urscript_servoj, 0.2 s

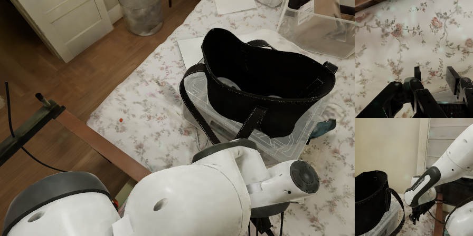R joints -51 -27 33 -170 23 142 -19, 278 -129 195, -3 0 -100, 34 94 -1, 41. Camera 84 53 965, 35 24 -91, 57 -82 0
servoj([-0.8972, -0.4792, 0.5737, -2.9619, 0.4001, 2.4805, -0.3395])
rq_move(138)

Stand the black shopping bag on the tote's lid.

servoj([-0.8998, -0.4992, 0.5678, -2.9658, 0.3913, 2.4660, -0.3485])
rq_move(140)
